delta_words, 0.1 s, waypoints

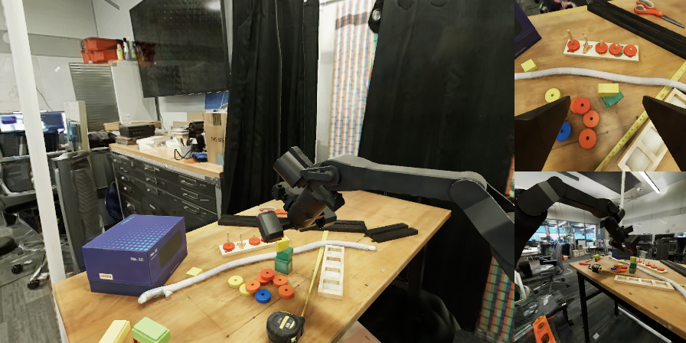R 60 315 603, -30 76 58, 89 0 45, 86. Camera 439, -1 25 97, 100 4 0

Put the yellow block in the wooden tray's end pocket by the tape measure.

R down 4 away 3 tipaway 0 close 30
